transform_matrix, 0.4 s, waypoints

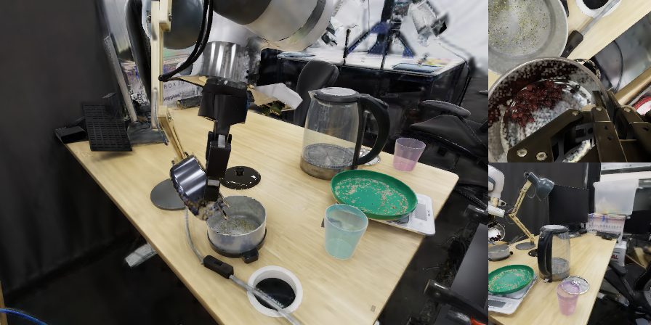R 500 339 163, -16 37 -91, -80 50 34, 9. Camera 209 526 406, 66 -58 -49, -67 -74 -2
matrix: -0.586 -0.795 -0.157 0.500 -0.781 0.502 0.372 0.339 -0.217 0.341 -0.915 0.163; gripper: 0.009

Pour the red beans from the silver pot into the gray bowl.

matrix: -0.571 -0.813 -0.111 0.497 -0.746 0.458 0.484 0.333 -0.342 0.360 -0.868 0.158; gripper: 0.000
